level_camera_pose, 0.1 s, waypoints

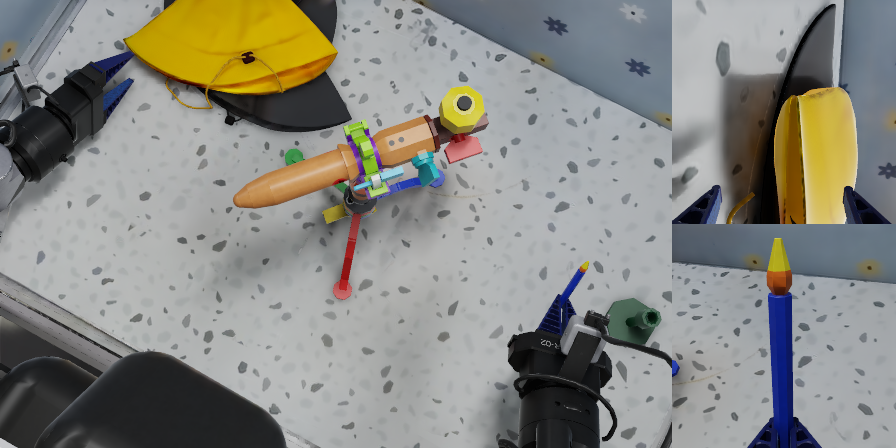R 288 1103 105, 19 49 85, 97 5 -25, 8. L -321 1266 478, 52 39 76, 22 -92 32, 63. Camera 1317, 0 98 18, 100 0 0
R572776276519549585597505475008 L420817370552539576522408532063

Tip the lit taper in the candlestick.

R565773277512556582598507482000 L420816369552539576522408532062
